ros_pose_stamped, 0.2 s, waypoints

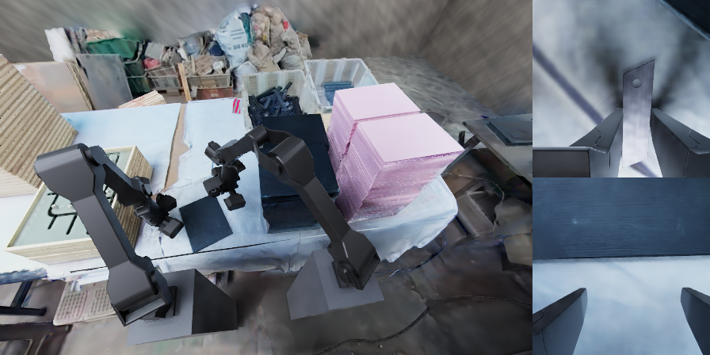R 335 87 83, -10 26 -96, 94 33 -1, 60. L 283 329 12, -1 -1 -100, -60 -80 1, 15. Camera -80 -8 766, 58 -9 -81, -14 -99 0
right_pose: {position: {x: 0.3346, y: 0.0873, z: 0.0827}, orientation: {x: -0.573, y: -0.808, z: -0.078, w: 0.116}}
right_gripper: {position: 0.0605}
left_pose: {position: {x: 0.2834, y: 0.3290, z: 0.0121}, orientation: {x: 0.948, y: -0.318, z: -0.002, w: 0.003}}
left_gripper: {position: 0.0146}

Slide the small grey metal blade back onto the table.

right_pose: {position: {x: 0.3346, y: 0.0873, z: 0.0827}, orientation: {x: -0.573, y: -0.807, z: -0.078, w: 0.115}}
right_gripper: {position: 0.0602}
left_pose: {position: {x: 0.2823, y: 0.3276, z: 0.0122}, orientation: {x: 0.948, y: -0.319, z: -0.003, w: 0.006}}
left_gripper: {position: 0.0337}
